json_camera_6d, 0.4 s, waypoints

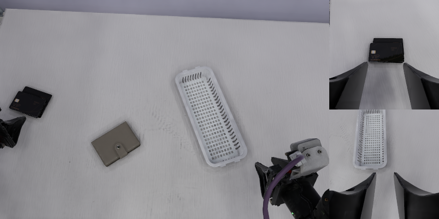R 217 115 620, -27 -65 71, 96 -26 12, 36. L -395 13 741, 31 -74 60, 95 29 -13, 70. Camera 752, 0 -38 -92
{"right": {"position": [0.217, 0.115, 0.620], "rotation": [-0.107, -0.713, -0.693, 0.958, -0.261, 0.121], "gripper": 0.036}, "left": {"position": [-0.395, 0.013, 0.741], "rotation": [0.078, -0.605, -0.792, 0.948, 0.291, -0.129], "gripper": 0.070}}

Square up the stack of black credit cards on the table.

{"right": {"position": [0.217, 0.112, 0.617], "rotation": [-0.106, -0.704, -0.703, 0.957, -0.263, 0.120], "gripper": 0.036}, "left": {"position": [-0.395, 0.013, 0.741], "rotation": [0.078, -0.604, -0.793, 0.947, 0.293, -0.130], "gripper": 0.070}}
